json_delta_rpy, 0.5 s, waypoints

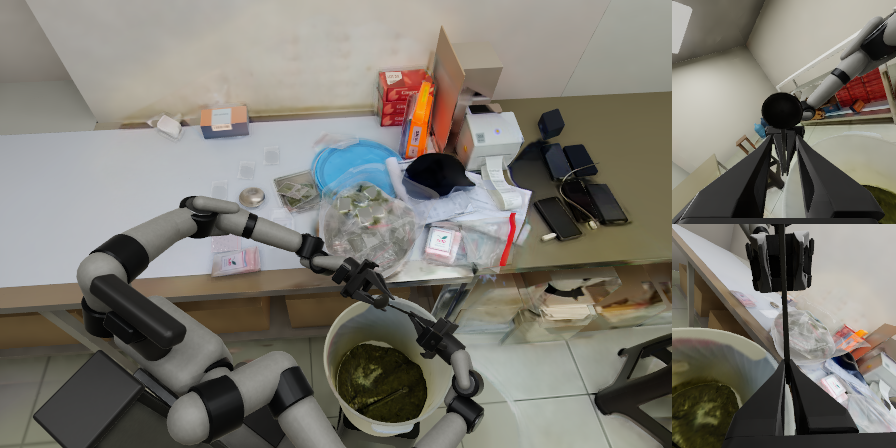R 382 -344 188, 31 94 -16, 82 -18 54, 6. L 340 -282 271, -26 -96 9, -82 17 -55, 29. Camera -61 -409 1140, 49 32 -81, 54 -84 0

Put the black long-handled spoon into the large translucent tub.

{"right": {"position": {"x": -0.3, "y": -1.2, "z": 0.2}, "rotation": {"roll": 0.1, "pitch": -0.2, "yaw": -0.1}, "grip": 0.00}, "left": {"position": {"x": 7.6, "y": 50.1, "z": 37.5}, "rotation": {"roll": 0.9, "pitch": 0.3, "yaw": 0.6}, "grip": 0.33}}
